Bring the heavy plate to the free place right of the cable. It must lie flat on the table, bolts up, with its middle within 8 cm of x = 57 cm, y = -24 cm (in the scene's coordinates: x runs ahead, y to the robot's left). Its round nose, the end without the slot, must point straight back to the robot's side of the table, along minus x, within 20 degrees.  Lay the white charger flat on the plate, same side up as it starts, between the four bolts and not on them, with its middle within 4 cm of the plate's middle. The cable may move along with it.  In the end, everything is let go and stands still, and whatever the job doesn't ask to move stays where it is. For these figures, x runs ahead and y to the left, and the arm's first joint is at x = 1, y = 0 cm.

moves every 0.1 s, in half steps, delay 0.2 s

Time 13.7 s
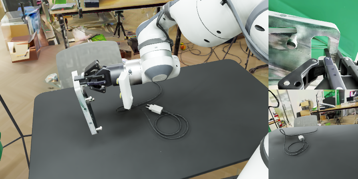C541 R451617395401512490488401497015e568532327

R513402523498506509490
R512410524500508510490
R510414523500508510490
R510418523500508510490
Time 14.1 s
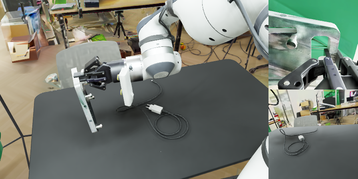C541 R452614395401512489488401498015e570531325

R510416523500508510490
R509420522500508510490
R505434514501506508490
R500456507501504506490
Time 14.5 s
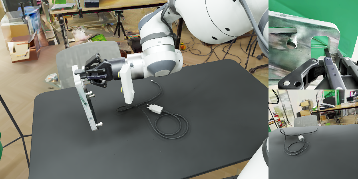C541 R453610396401511491489401499015e571531324

R496482502
R494506501
R496518502
R499520504
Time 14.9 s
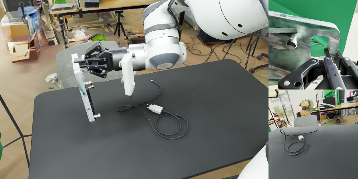C541 R454601397401508493492400498015e574529320

R497514508
R496508509
R496502509
R494498508
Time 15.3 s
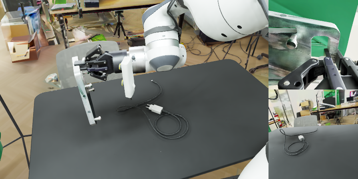C541 R454603396401509493491400500015e574529320

R494496508
R495494506
R496496505
hold
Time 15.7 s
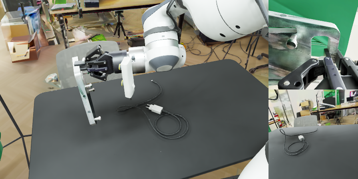C541 R454604397401509493491400499015e574530321

hold
hold
hold
hold
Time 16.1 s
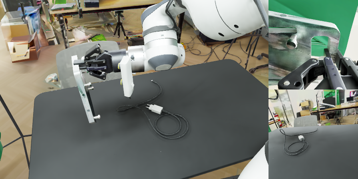C541 R453603398401508493492400498015e573530321

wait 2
R506500505e500500503
R522500524502500501490e501502508
R543500556503502502490e501504518
R575504590506504502490e501506531
R608508623510506500490e503508545
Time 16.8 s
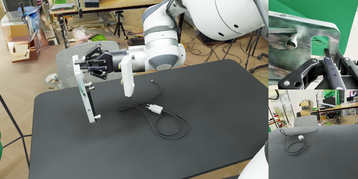C541 R454603400400508494492400498015e574530322

R642514647511508499490e509512557
R677520661511508499490e516516568
R708528659510508497490e527518576
R740534651508508496490e542522583
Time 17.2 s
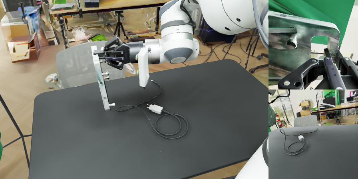C541 R471604418400507500493400495015e575531327

R764540632505508496490e558526582
R686530580e544520561
R696532560500504500490e555522557
R713534537497502500490e568526552
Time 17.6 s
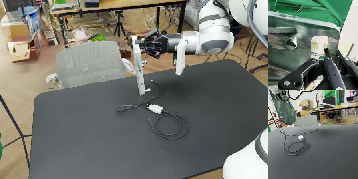C541 R509608442401509510490401490015e581533337

R756538517494502501490e588530550
R699530506e571524539
R720534490495504504490e581528532
R722536466494504505490e589530525
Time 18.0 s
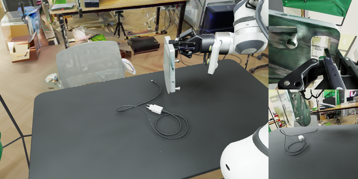C541 R544612450402511515488401491015e591536343

R737538440491502506490e601534517
R749538419488504509490e609536506
R735536403488506509490e608536497
R699530398489504511490e599534490
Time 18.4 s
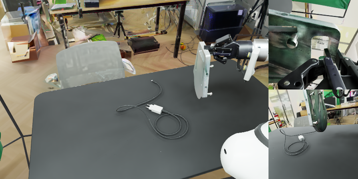C541 R581618447403512521486401494015e604540345

R650522403490500513490e583532488
R599514417492496514490e563526490
R549506442493494512490e541520496
R508500466496490512490e523514503
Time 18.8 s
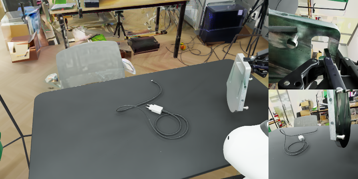C541 R616623433405512529487401499015e617543343

R485496481497490510490
R474494485497488510490
R474494485497490508490
R478496483497490508490
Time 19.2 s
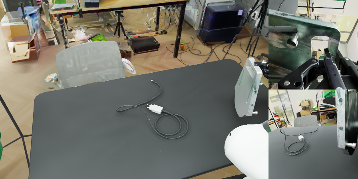C541 R622624429405511530489401500015e621545342

R481496483497490508490
R484498485497492508490
R490500490496496505490
R496500495
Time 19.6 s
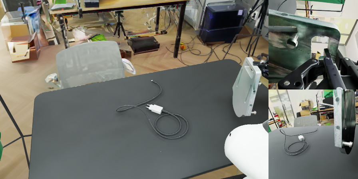C541 R620623428404509527490400499015e621545342

hold
hold
hold
R501506498
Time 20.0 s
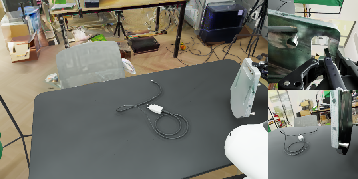C541 R619624427403508525492400500015e622546343

R500516500
R493542500498502499490
R486566502498504496490
R467584507498512486490
R449594511498516476490
R427582520498522466490
R412562523498526460490
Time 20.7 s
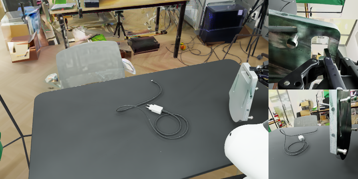C541 R618631427404510526491400502015e622547344

R401536530497532458490
R402532529495536451490
R407540529492538448490
R415546528487538447490
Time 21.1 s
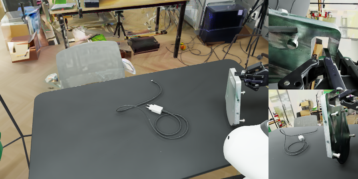C541 R607640433409523535478403506015e614542342

R428552531483538449490
R440556535482538451490
R454560540481540453490
R464564543478540453490
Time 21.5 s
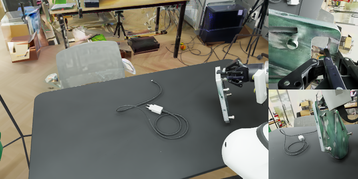C541 R593644442422542547460410515015e600534336

R476568547477538455490
R487570550477538455490
R502574557476538456490
R513578565474538458490
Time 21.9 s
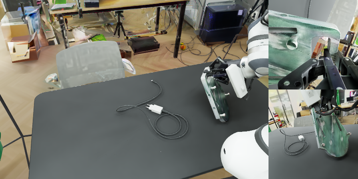C541 R583651451440559554449420531015e592533335

R524584574473538459490
R533590578472538458490
R543594578472538458490
R550598579472538458490
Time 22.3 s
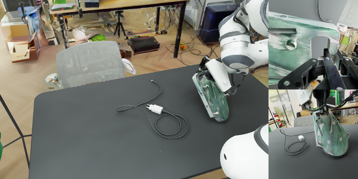C541 R579658460458573554445432548015e589535342

R560598576474536458490
R568596575476536459490
R576592576479536459490
R577586577482534461490
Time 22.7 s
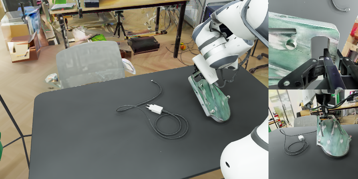C541 R581668471474585545447448568015e586542354

R577580577484530462490
R577576577482526464490
R584570574483526467490
R590566574483526469490
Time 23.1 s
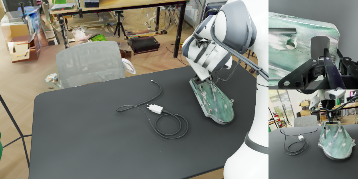C541 R588680478492594534457466584015e576552366

R590560569486524472490
R587554564488520473490
R576544556491512476490
R563538549491506476490
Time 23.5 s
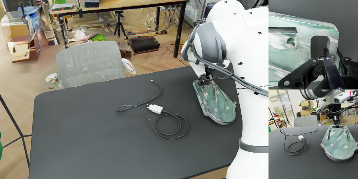C541 R597690485503598521471480594015e569564375

R553534543493502477490
R545528540494498478490
R540524536496496479490
R539518535497494480490
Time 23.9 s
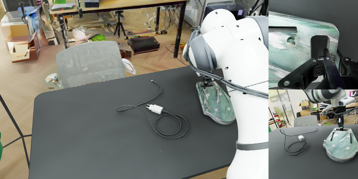C541 R603696488507599512481489597015e568574380

R536512532499492482490
R531512532501490483490
R528512529501488483490
R527512528499488482490
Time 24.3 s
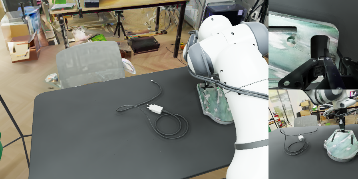C541 R605700489509599507484495599015e568580383

R527510528501488483490
R525506527503488482490
R525500527505486484490
R525496527505486484490
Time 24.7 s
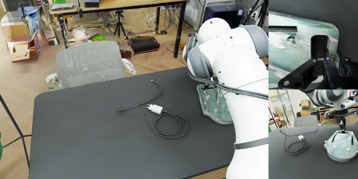C541 R606702489510599504484498599015e569583384

R523494525507486485490
R523494525508486483490
R522494524507488485490
R519496522507490488490
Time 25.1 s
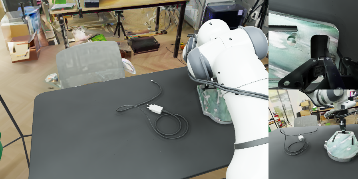C541 R606703490511599503484499599015e569584385

R513498515506492492490
R508502509505494494490
R503502502
hold
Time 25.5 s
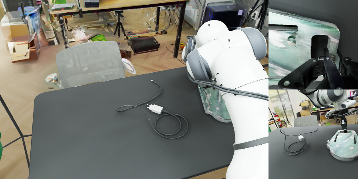C541 R609702493516598506480497598015e569585385

hold
R499500494
R501500496
R499500494
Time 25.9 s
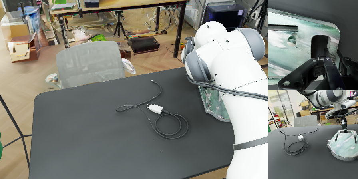C541 R609702493518598507479497598015e568586385

R499500494
R499500494
R498500493
R498498493
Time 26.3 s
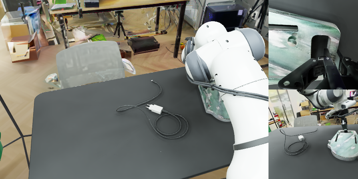C541 R609702493518598508478497597015e568586385

R496498495
R496498495
R496498495
R496502495
R495506496496502502490
R495512496494502501490
R497518498493502502490
R497520498492502501490
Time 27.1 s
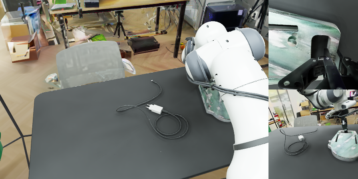C541 R609703493518598507477497597015e568586385

R496520499492502501490
R496520499492502501490
R496518502492502501490
R496516502494502501490
R496514505494502501490
R498514503494504501520
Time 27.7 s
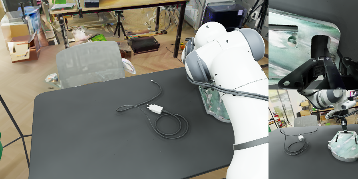C541 R609703492518598506477498597015e568586385

R496512505494504501520
R500508507497504500520
R498510506498504499511
R499516502
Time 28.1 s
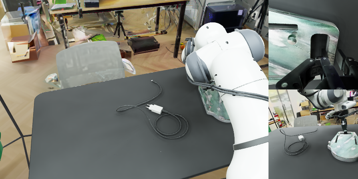C541 R609703492517598504477500597028e569587386

R497518498
R497512498
R497506498
hold
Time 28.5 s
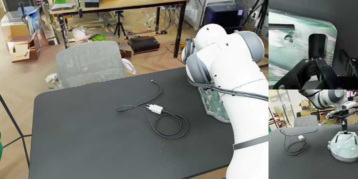C541 R609705493517598503479501598034e569589386

R497494500
R497494500
R498494499
R500484497
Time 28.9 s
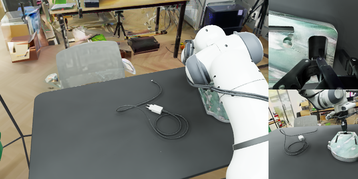C541 R609706493518598503479501598034e569590386

R500474497
R500442497
R496414495
R477402477499506504500
R455400460500512507500
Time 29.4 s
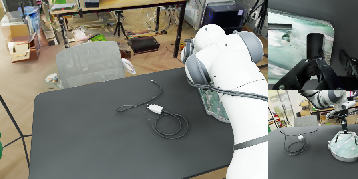C541 R609703494519598504478500598034e568588386

R433428439497518510505
R419456425496520509505
R414482419496522509509
R415498417496524509505
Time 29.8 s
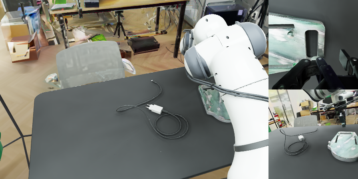C541 R604690494518598505484498599038e565580382

R417502421497524510510
R419500425500524510506
R421498429503524512512
R418496432503524512506
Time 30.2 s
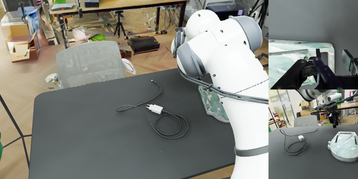C541 R591690485516599501494500600047e558574377

R419494435505524514512
R420494436506526512506
R420494436506526512510
R420496436506526512505
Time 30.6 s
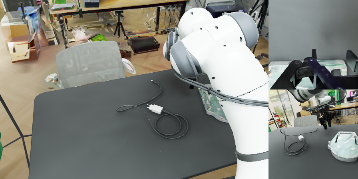C541 R578691477513599499505501600061e552570372

R419496438506524512507
R421496439506524512500
R422496440506526512500
R422494440506526512500
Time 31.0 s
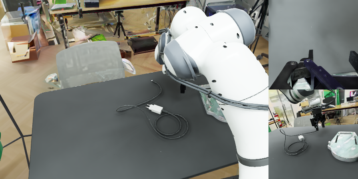C541 R566692469510599498517500599069e547566367

R422494440506526512500
R422494440506526512500
R422494440506526512500
R424494442506526512500
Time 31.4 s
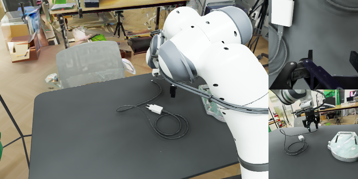C541 R553693461507600498528500596070e543564362

R427492444506522512500
R435492450504520511500
R449492458506516509500
R458490466504512508500
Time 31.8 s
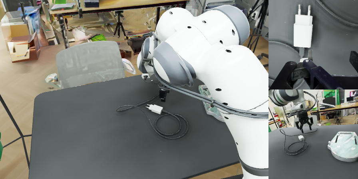C541 R541694454504600498538501593070e540561357

R466490472505508506500
R473490477505506506500
R477490480505504506500
R482490481505504506500
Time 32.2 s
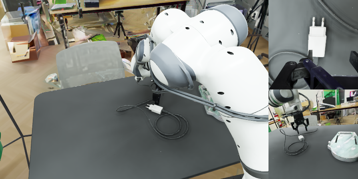C541 R534694449503600498541501591070e537560353

R485490483505504506500
R485490486504504508500
R484490485504504508500
R484490485504504508500
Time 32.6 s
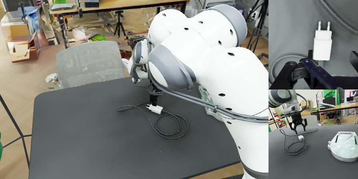C541 R531694447503600498541500591070e537559352

R487490487505504506500
R490490490505504506500
R493490492504504505500
R498490493502504507500
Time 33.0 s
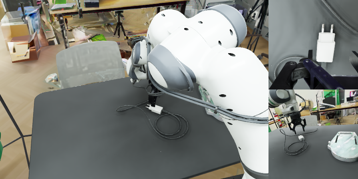C541 R530694446503600498541500591070e536559351

R499490494502504507500
R499492494504504505500
R501492496
R498496496
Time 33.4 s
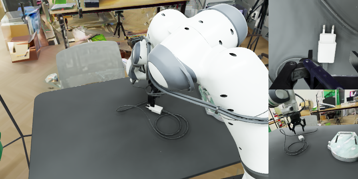C541 R529694446502600499543500590070e536559350

hold
hold
hold
R502502504
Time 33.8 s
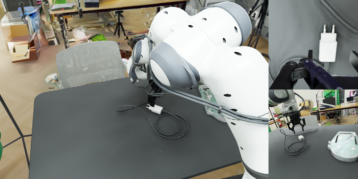C541 R529692445500600500544500590070e537557349

R502502504
R502502504
R502502504
R500504503
R500504503
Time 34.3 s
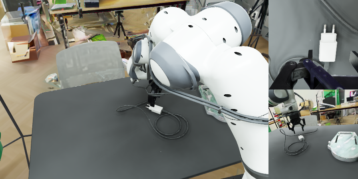C541 R529692445500600500544500590070e537557349

R500504503
R500504503
R500504503
R500504503
R500504503
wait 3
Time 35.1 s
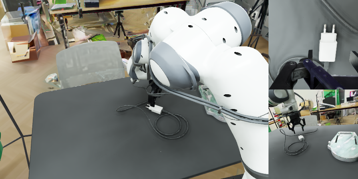C541 R529693445500600500543500590070e537557349

R498500503
R498498503
hold
hold
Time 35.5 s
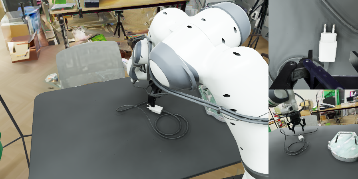C541 R529693445500600500543500590070e537557350

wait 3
R501508498
R504514498
R506530495500498500500
R506540495
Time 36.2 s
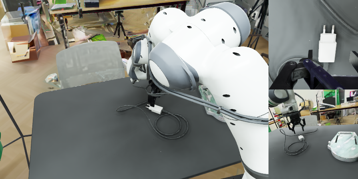C541 R529693445500600500543500590070e537558350

R505538496
R504538495
R501532498
R500528500
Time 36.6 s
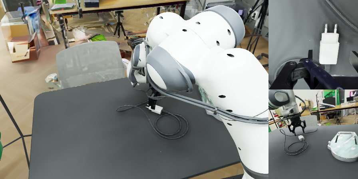C541 R530698444501600500543500590070e535560351

R499522502
R498520503
R498518503
R496518505
